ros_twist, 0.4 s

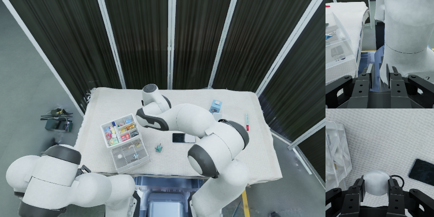R 426 67 217, -2 0 -100, 32 -95 0, 29. L 77 380 189, -7 -89 -46, -100 8 0, 20. Camera -161 -24 1243, 56 3 -83, 3 -100 -2

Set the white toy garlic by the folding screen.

right_twist: {linear: {x: 0.000, y: 0.000, z: -0.127}, angular: {x: 0.01, y: -0.01, z: 0.01}}
right_gripper: {position: 0.000}
left_twist: {linear: {x: 0.000, y: 0.000, z: 0.000}, angular: {x: 0.00, y: 0.00, z: 0.00}}
left_gripper: {position: 0.020}
